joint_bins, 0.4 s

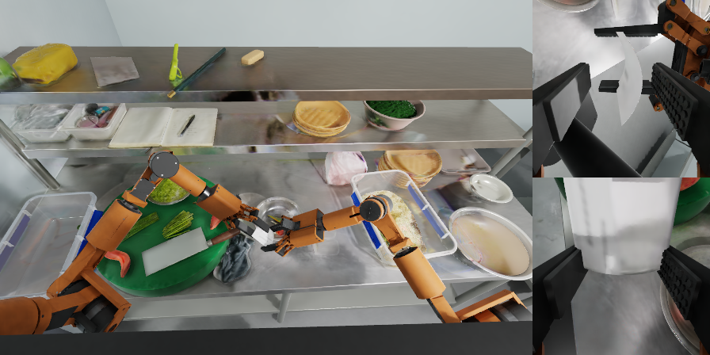R joints 126 -76 -119 -83 62 78 -48, 426 -28 158, 16 70 -70, 98 -22 0, 53. L joints -114 -96 125 -93 -50 91 -35, 429 -3 207, -16 -69 -70, -16 -69 71, 52. Torso joints 54. Base. Camera 58 1 853, 66 -4 -75, -3 -100 2

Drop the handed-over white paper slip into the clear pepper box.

128 128 128 128 128 128 128 148 128 129 129 128 128 127 127 0 128 128 128 128
